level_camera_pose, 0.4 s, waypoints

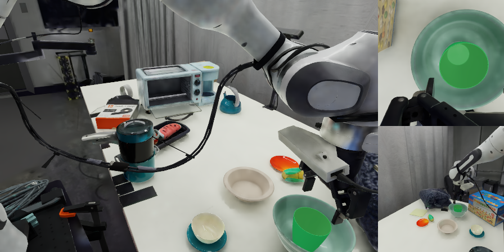R 283 384 351, -1 100 0, -20 0 98, 88. Camera 519, 0 47 88, 100 0 0
R571596338499600500480500598088

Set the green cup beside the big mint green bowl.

R569611337500600500480500598088
